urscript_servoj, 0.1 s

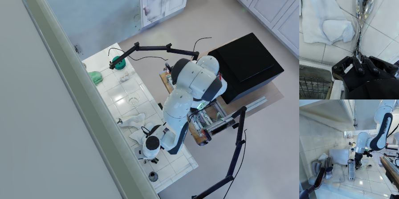R joints 22 21 2 -139 0 169 -5, 478 216 18, 12 7 -99, -47 88 0, 18. Camera 523 327 1351, -17 -33 -93, -89 46 0
servoj([0.3810, 0.3596, 0.0326, -2.4297, -0.0071, 2.9534, -0.0815])
rq_move(203)

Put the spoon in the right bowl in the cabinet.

servoj([0.3503, 0.1338, 0.0454, -2.4909, 0.0099, 2.8125, -0.1388])
rq_move(255)
